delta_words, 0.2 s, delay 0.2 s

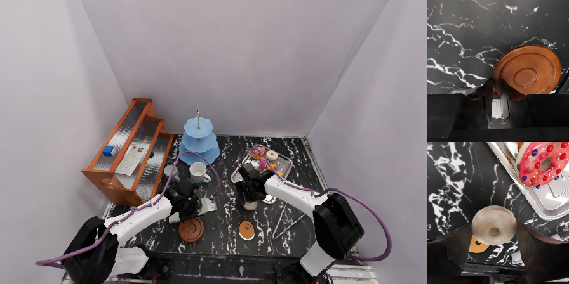R 188 791 348, -3 96 29, 97 -5 24, 66. L -87 798 276, 37 93 10, 16 5 -99, 13. Camera 847, 1 74 68, 100 -2 0

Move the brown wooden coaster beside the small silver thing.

R left 15 down 13 away 5 tipaway 4 ccw 4 tipleft 2 close 41 L right 8 down 5 away 2 tipaway 1 cw 1 tipright 4 close 13
